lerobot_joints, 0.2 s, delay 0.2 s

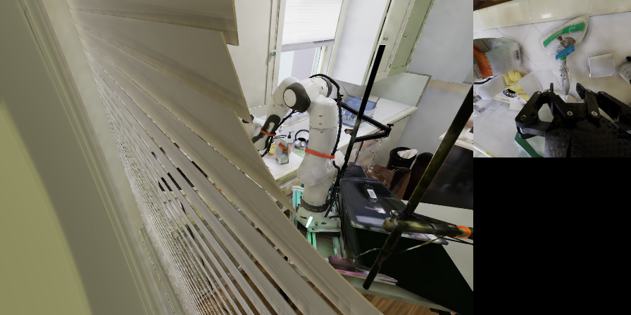R joints -39 9 -5 -138 -43 158 37, 375 -387 109, -3 -37 -93, 67 68 -30, 60. Camera 178 866 938, 20 -81 -56, -97 -24 0
{"j1.pos": -39.0, "j2.pos": 9.5, "j3.pos": -4.5, "j4.pos": -138.5, "j5.pos": -42.8, "j6.pos": 157.5, "j7.pos": 37.4, "grip.pos": 68}

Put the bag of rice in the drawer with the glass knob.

{"j1.pos": -39.0, "j2.pos": 9.5, "j3.pos": -4.5, "j4.pos": -138.5, "j5.pos": -43.0, "j6.pos": 157.5, "j7.pos": 37.4, "grip.pos": 19}
